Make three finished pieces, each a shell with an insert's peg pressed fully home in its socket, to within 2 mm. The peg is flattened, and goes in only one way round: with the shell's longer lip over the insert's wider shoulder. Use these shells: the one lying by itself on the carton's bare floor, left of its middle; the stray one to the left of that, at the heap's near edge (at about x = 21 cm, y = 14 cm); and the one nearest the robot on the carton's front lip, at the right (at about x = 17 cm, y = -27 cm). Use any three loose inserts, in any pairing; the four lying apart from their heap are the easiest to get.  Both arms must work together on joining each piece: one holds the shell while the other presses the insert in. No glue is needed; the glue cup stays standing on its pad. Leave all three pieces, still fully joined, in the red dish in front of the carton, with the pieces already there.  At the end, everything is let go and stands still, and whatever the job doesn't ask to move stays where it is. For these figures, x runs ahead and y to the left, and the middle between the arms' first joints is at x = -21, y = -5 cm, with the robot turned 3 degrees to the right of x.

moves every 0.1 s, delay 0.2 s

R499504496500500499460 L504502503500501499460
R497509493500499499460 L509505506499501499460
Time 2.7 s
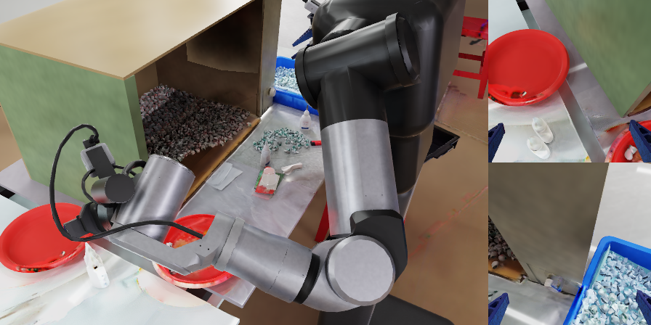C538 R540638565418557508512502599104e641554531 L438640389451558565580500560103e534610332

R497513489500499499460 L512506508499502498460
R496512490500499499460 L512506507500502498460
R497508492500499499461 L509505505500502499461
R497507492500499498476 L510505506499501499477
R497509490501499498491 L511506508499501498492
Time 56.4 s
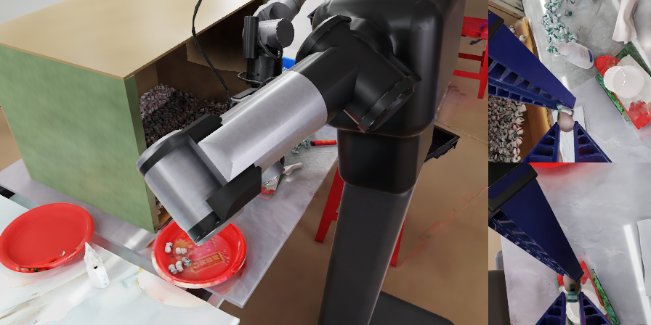C538 R511662461490584447426530561013e554568539 L509661459509560579550566444013e485588347

R498498498
R498498498
R499498498
R499499498
R498499498
R498498498
R499498498
R499499499499499500514
R499499499499499500514 L500500500
R499499499500500500512
R503502502 L497501499
R505500506500501498500 L494500494
R506497510500503498500 L491500489500500499490
R507496512500505498500 L489500487500499498490
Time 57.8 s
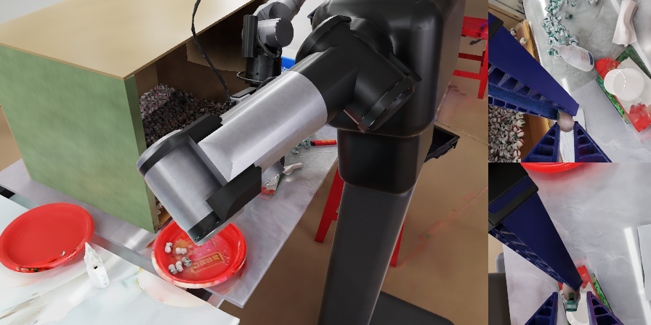C538 R511661460490583446426530560026e555568539 L509661458509560580550566444013e485587346

R507496509499504498500 L489501488
R504497507499504498500 L491501488499498498490
R504498505499505498500 L492502486499498497490
R503498505499505498500 L492503485499498497490
R504499506500505497500 L492504485498498497490
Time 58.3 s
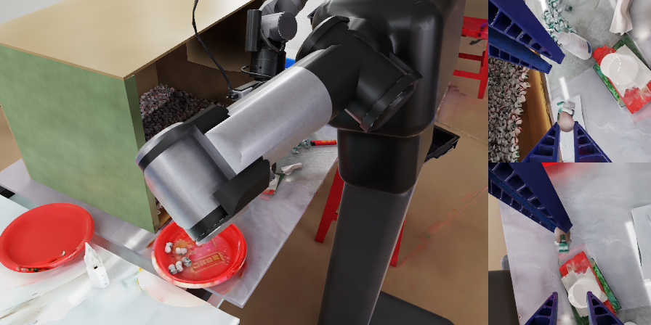C538 R513659465488583445432533566026e560566542 L505660453511559580554564445013e487582342

R504499506499506497500 L492504485498498497490
R504499506499506498500 L493503485499498496490
R503500505499505498500 L493503486499498497490
R504500504500504498494 L493504486499498497490
R503500504500505497494 L494504486498499496490
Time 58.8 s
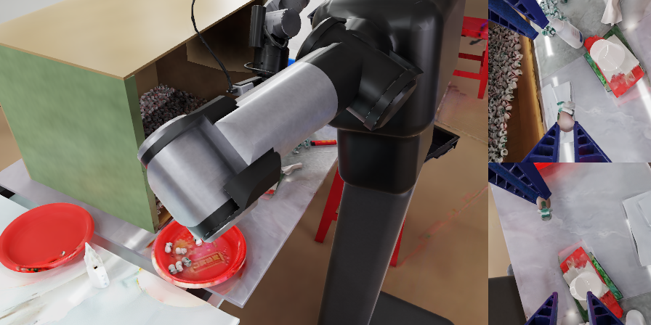C538 R514658467486583445440537571026e563565544 L502661446512560579559560446013e489577338

R503500505500505498500 L493504484498499496490
R502500505499505498500 L492504485498498496490
R503500505499504498500 L493505484498498496490
R502500505499505498500 L494504484498498496490
R502499505500505498500 L493504484498498496490
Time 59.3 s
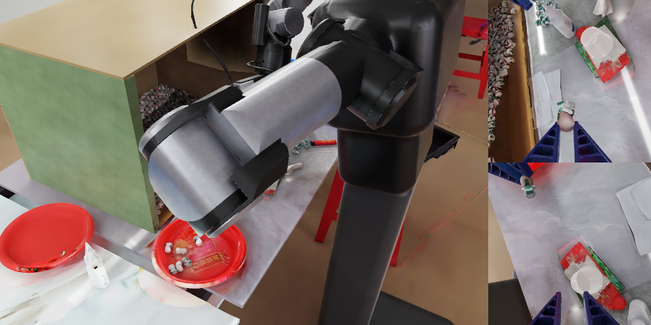C538 R515657469484582446447539575020e565564545 L500663439516560578564554446013e490573336

R503500504500504498500 L494504487498498497490
R503500504500504498500 L494504486497499496490
R502500505499505498500 L495504485497499495490
R502500505499505498500 L491504485497499497490
R503501505500506498500 L493505485497499496490
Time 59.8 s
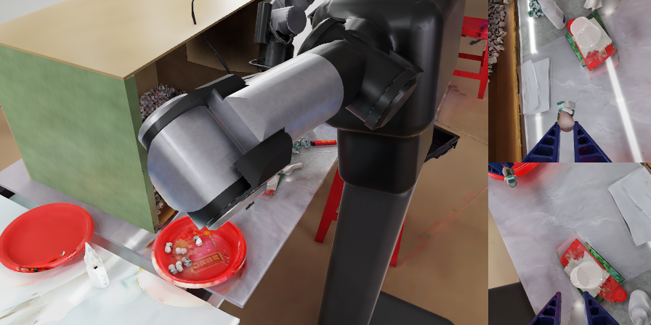C538 R515657471482582446455542579020e567563546 L498664433519562576569547445013e491569336

R503501505500505498500 L493504484497499496490
R502500505500505498500 L492504484497499496490
R501499505499505498500 L492504484497499496490
R502500504500503499500 L494503489497500498490
R502500504500504498500 L494504489497500498490
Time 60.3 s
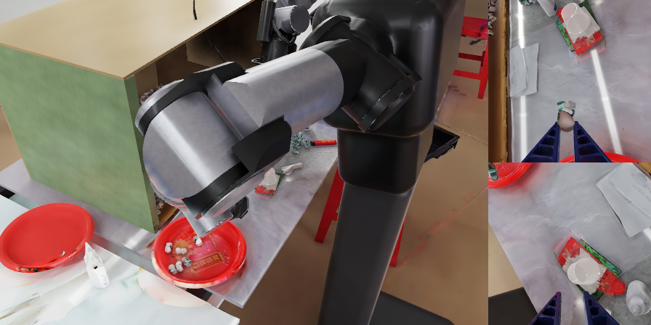C538 R516656473479582447464544582020e570562547 L496666426523563574573539444013e490565336

R503500504499505498500 L494503488497500497490
R501500505499505498500 L492505484496499496490
R502501505500505498500 L492504485496500496490
R503501505500506498500 L492505484495500497490
R503501505500506498500 L491504485495500497490
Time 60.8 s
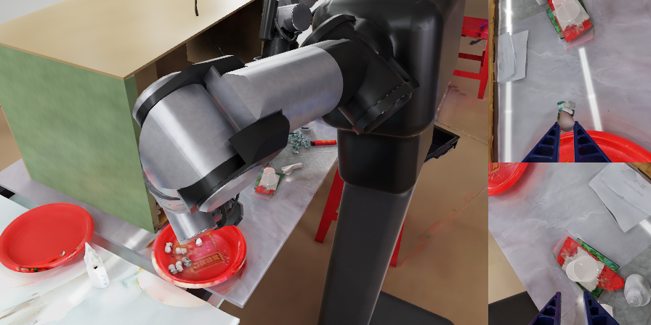C538 R516656475477582448472546585020e572561547 L494667420528566570575531442013e490564337

R502500505500505498500 L493504486496500497490
R501500505500505498500 L492504486496500497490
R501500505499505498500 L493506486496500497490
R501501505499505498500 L492506487496500497490
R501501505500506498500 L493506486496500496490
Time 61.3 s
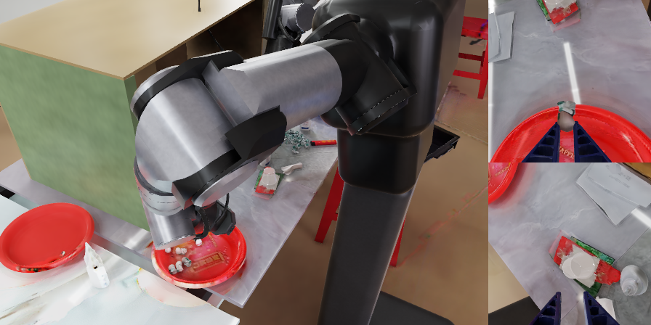C538 R517656477475583450482547586020e574560548 L491669413532569565577522439013e489563338

R502501505500506498500 L493506486496500497490
R502500504500505499500 L493507486495500497490
R502501505500505499500 L494506487495500497490
R502500505500505498500 L493508489496501498490
R501500505500506498500 L494511490496501497490
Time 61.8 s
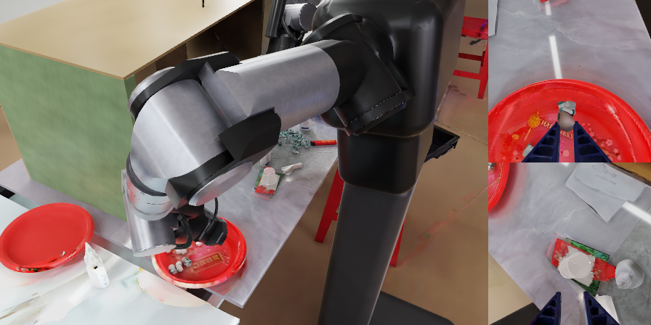C538 R517656479472583452492548587020e576559548 L488672407537571560577512438013e487564340

R501500505500506498500 L494512491496500497490
R502501505500506498500 L494512491496500498490
R501501506500506498500 L495512491495500498490
R501501505499506498500 L495512491495501498490
R500500504500504499500 L496508493497501499490
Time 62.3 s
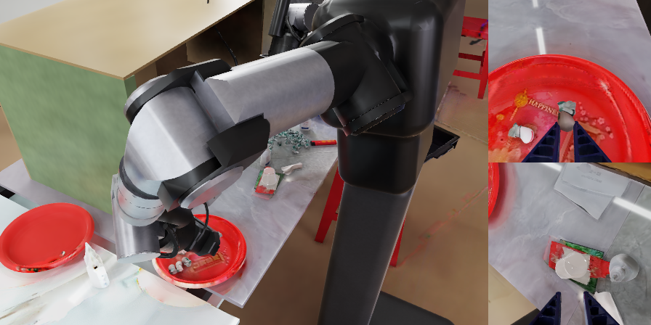C538 R518656481470584454503549587020e577558549 L486678402541574554577504436013e485568342

R502501505500506498500 L497509496
R502501507500509498500 L498513498499500499490
R501501509500511497500 L499515498
R501501506499508498500 L499512498
R501501509499511497500 L499506498
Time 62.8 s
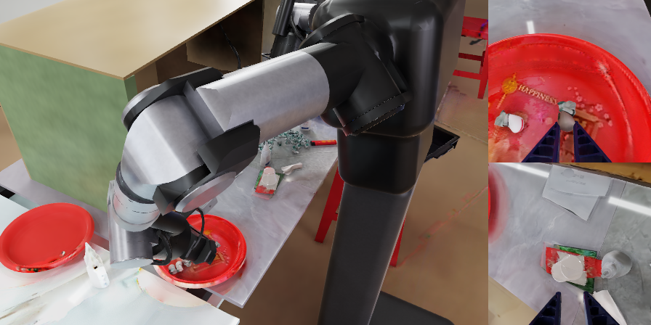C538 R517656483466584458518549585020e580558549 L485684401543574551576501435013e483572344

R502502512499517496500
R503503513500519495500
R504503512499518495500
R501502512499518496500
R500502513499519496500
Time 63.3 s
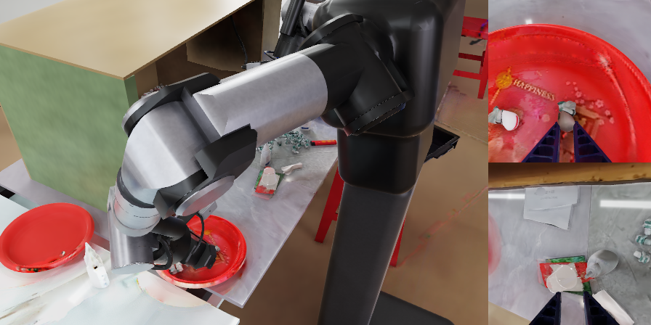C538 R517656489461586467544549575020e583557550 L485685400543575551576500435013e483574345

R500502512499519496500
R500503512500519497500
R500503512500518497500
R501503512499518496500
R499503513499519497500
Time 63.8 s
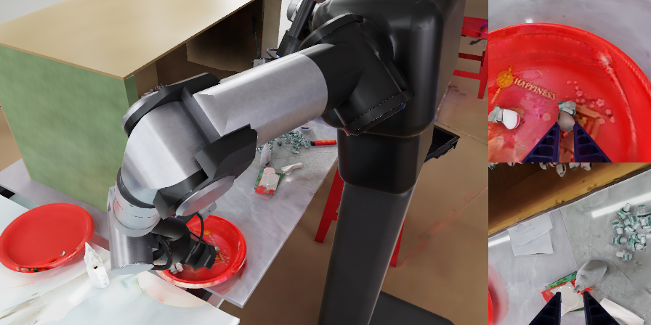C538 R517657495457588480570547554020e586559550 L485685400543575551576500436013e483574345

R499503512500519497500
R500503511499519497500
R498503511499518498500
R499504512499519498500
R498504511499519497500
